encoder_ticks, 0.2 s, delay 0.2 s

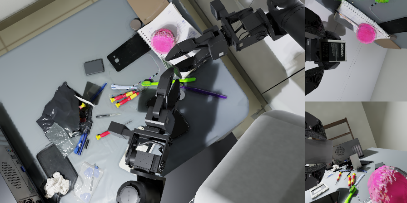R joints -28 -34 25 -51 -113 83 14, 400 -102 157, 14 98 -16, -36 -10 -93, 54. L joints 15 17 -29 -110 114 14 9, 363 -91 172, 64 -75 -17, 36 10 93, 65. Camera 197 84 1040, 15 -10 -98, -53 -85 0
1725,1665,2334,1472,761,2992,2203,54,2219,2241,1717,800,3340,2210,2149,65

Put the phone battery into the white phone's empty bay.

1725,1665,2334,1472,761,2992,2203,35,2185,2250,1679,818,3351,2174,2141,65
